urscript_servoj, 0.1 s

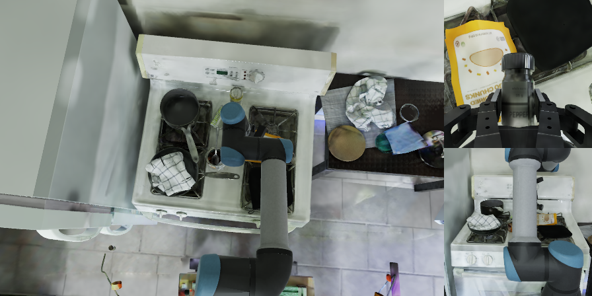R joints -178 -61 79 -99 -105 114, 638 87 327, -15 -27 -95, -93 36 4, 35. Camera 351 165 1597, 21 2 -98, 10 -99 0
servoj([-3.1121, -1.0591, 1.3738, -1.7192, -1.8406, 1.9881])
rq_move(150)

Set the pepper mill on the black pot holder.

servoj([-3.2682, -1.1807, 1.6134, -1.7645, -1.7893, 2.2442])
rq_move(211)
